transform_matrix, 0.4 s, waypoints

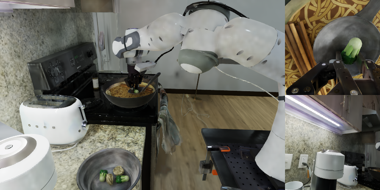R 556 -476 85, -1 0 -100, 63 77 -1, 30. Camera 462 489 491, 4 -91 -41, -100 -5 0
matrix: -0.774 0.633 -0.009 0.556 0.633 0.774 0.000 -0.476 0.007 -0.006 -1.000 0.085; gripper: 0.030

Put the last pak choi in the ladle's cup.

matrix: -0.774 0.633 -0.004 0.554 0.633 0.774 0.008 -0.472 0.008 0.003 -1.000 0.091; gripper: 0.029
